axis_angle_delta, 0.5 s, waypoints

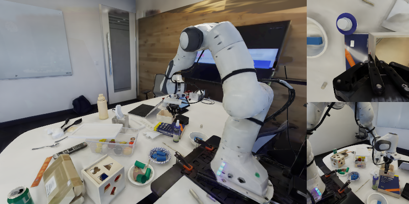R 518 -254 175, -3 0 -100, 92 38 -3, 6. Camera -94 563 658, 68 -65 -34, -68 -73 3

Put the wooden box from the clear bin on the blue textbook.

position: 0.2 -4.0 -2.0; rotation: 0.25 -0.96 -0.15 1.8; gripper: 0.0
